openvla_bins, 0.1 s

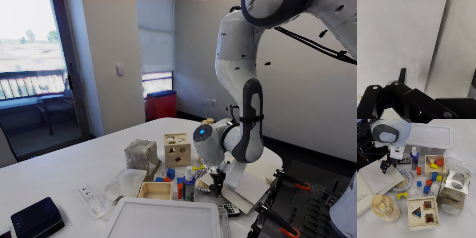R 203 296 749, 38 74 55, -56 66 -50, 87. Camera 590, -1 -93 -36

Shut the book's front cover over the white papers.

130 120 125 127 128 128 255
